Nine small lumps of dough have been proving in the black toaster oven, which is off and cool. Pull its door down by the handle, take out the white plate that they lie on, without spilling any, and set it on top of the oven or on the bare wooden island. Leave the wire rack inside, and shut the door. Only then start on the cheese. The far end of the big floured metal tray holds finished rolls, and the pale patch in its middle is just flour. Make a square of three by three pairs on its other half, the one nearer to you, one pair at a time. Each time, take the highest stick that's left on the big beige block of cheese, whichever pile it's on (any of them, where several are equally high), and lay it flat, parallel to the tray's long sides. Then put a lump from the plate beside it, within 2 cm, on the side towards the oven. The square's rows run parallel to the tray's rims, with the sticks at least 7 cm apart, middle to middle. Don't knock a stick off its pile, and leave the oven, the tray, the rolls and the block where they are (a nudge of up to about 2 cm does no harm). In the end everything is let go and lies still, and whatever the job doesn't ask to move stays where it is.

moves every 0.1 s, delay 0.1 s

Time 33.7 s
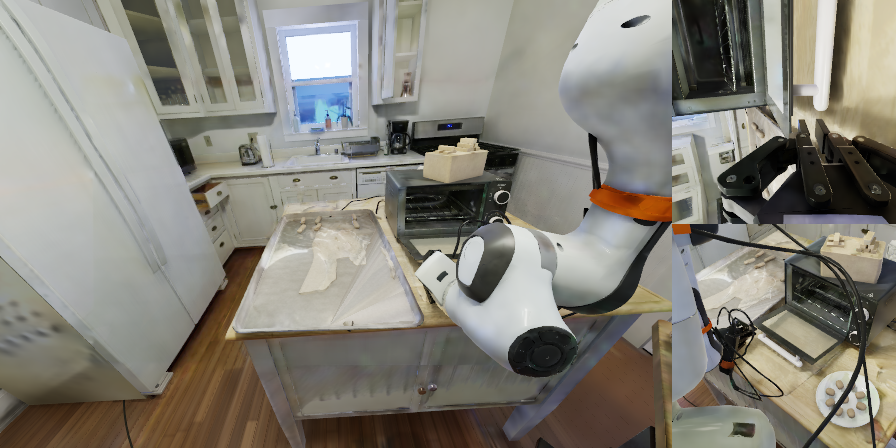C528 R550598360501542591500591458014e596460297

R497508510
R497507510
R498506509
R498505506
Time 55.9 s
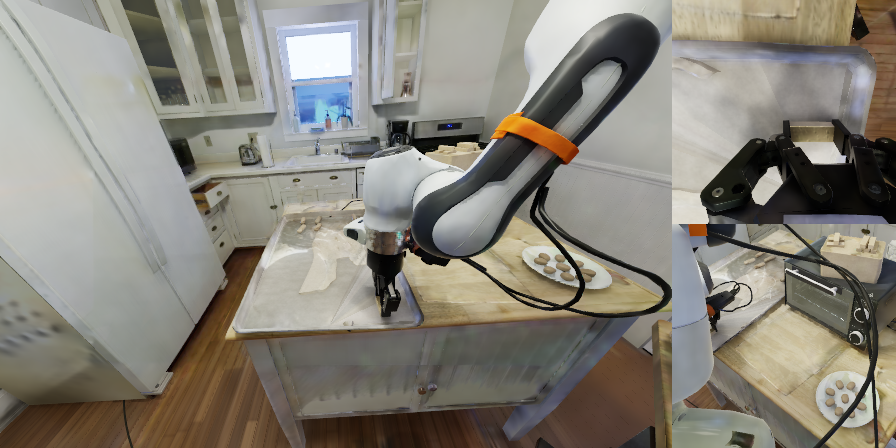C528 R518603332499600499508499400048e600460302

R489503513
R491503511
R494503507
R497502504
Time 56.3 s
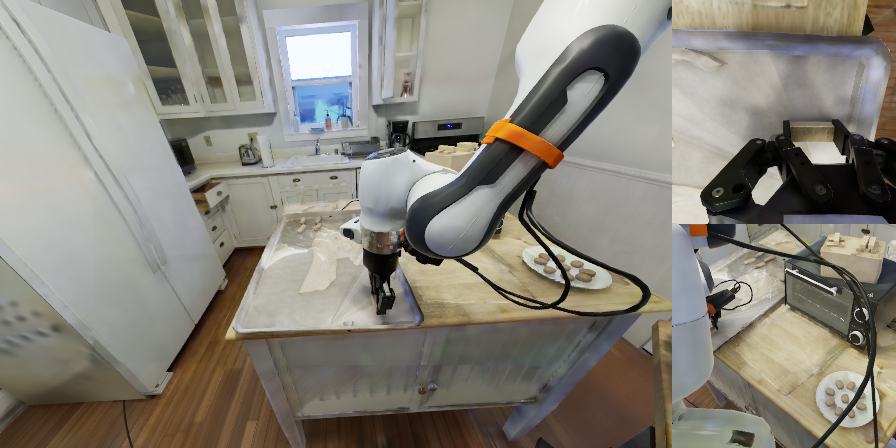C528 R515604335499600500508500400048e598461303

hold
R502499500
R503498499
R503498499
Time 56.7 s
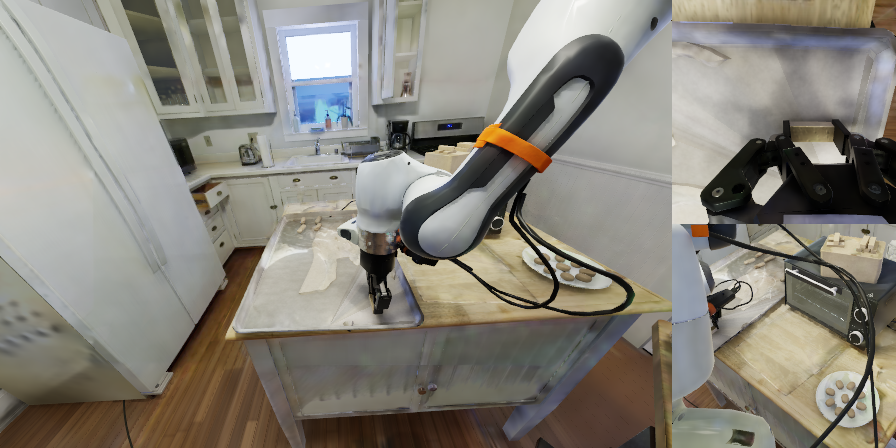C528 R514605336499600500508500400048e597463303

R503498498
R502498499
R502497499
R502497499
R502497499
R502497499
R502498499500500500514
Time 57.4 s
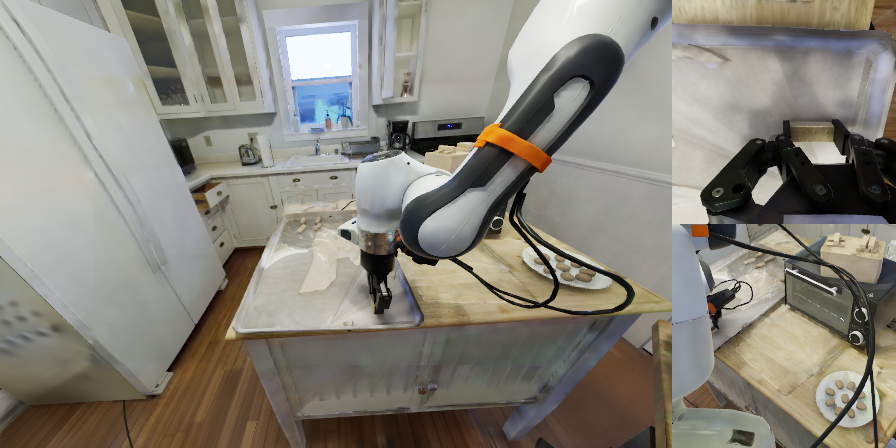C528 R515605336500600500508500400048e597462303

R502498499500500500512
R502499498500500500512
R502500498500500500507
R501500498
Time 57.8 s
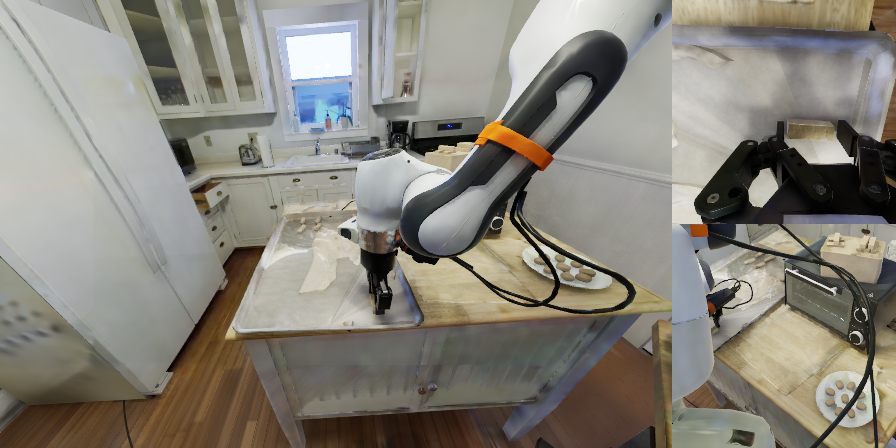C528 R515604336500600500508500400060e598462303

hold
hold
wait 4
R500486500
R500472500
